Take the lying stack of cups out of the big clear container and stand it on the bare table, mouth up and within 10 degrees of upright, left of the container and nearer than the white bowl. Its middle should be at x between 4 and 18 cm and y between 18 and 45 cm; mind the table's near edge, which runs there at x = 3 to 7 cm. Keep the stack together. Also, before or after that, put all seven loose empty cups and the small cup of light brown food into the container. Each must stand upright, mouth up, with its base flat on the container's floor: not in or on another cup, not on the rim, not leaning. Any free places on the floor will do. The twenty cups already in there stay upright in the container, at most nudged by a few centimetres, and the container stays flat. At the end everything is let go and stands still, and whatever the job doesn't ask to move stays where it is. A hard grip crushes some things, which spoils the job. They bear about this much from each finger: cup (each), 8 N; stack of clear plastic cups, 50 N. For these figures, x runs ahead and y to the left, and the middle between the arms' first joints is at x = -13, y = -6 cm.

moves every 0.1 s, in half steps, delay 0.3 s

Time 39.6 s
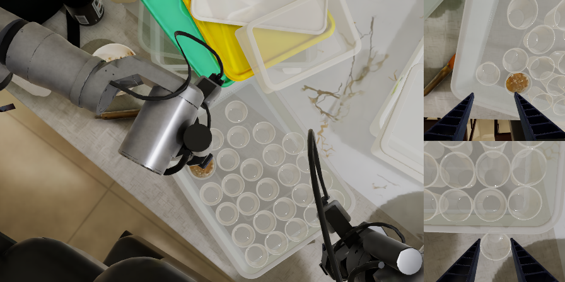C581 R558735240484596523581500558046e590632175 L484723287505600507580500439066e422643305

R499498498 L421454596504518495500e408452470
L424456590510524486500e399446455
L430458588518526477500
R499474491499500498495 L443468564518522479500
R497450483499500498507 L459478544513516487500
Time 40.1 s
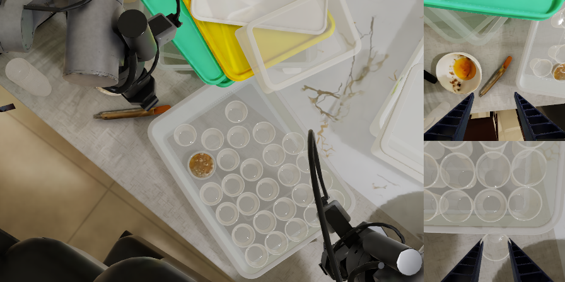C581 R558735240484596523581500558039e590632175 L463711311507600505567499426066e399628301

R496436493 L479488520506508494500
R497434499 L491496508
R500460504
R500488504
hold
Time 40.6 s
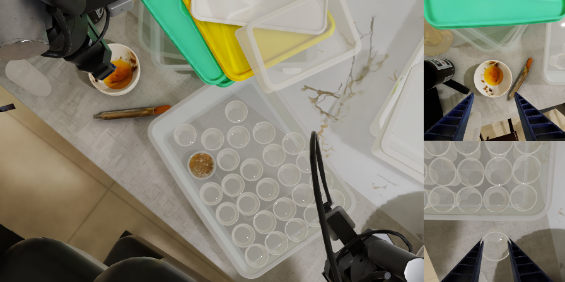C581 R557725237484596522582501558039e590626172 L453705323522597514555500416066e384614291

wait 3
R494478506501494502500
R489456512501488502500
R464458551502480499500
R435470581502472499500
R416482600503474501500
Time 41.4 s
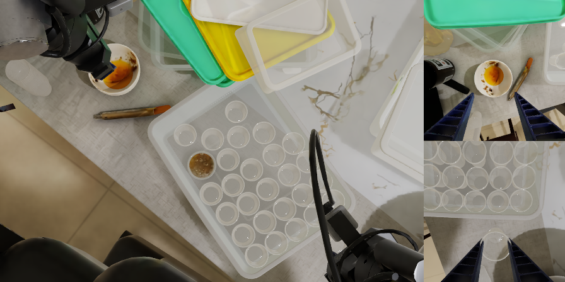C581 R556719238483596521580501560039e590624173 L453705323522597514555500416066e383614291

R417494601502480499500
R413498602500486500500
R413500599500492500500e450552623
R413500599502500499500e437548615
R408500598501508502500
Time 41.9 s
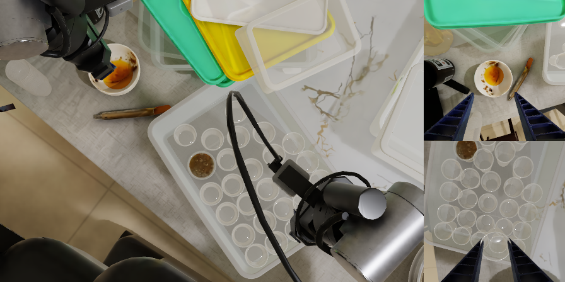C581 R537714259479596518566500575039e587632198 L453705323522597514555500416066e383614291

R410510597500510500500
R415524594499512498500
R418540591500512500500
R422550591500514500500
R452566559499510498500
